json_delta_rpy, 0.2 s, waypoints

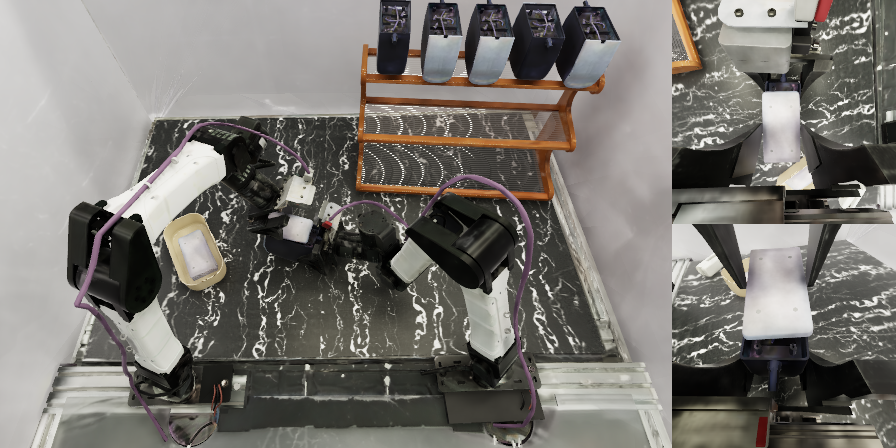R 284 52 50, 31 93 -18, 95 -32 -2, 61. L 298 89 137, -14 -58 -80, -97 26 -2, 59. Camera -139 -20 849, 51 0 -86, -4 -100 -2

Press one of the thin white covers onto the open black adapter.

{"right": {"position": {"x": 0.6, "y": -1.6, "z": -3.0}, "rotation": {"roll": -0.9, "pitch": 0.2, "yaw": -1.0}, "grip": 0.44}, "left": {"position": {"x": -6.9, "y": -21.4, "z": 3.5}, "rotation": {"roll": -3.9, "pitch": 1.6, "yaw": -3.4}, "grip": 0.43}}
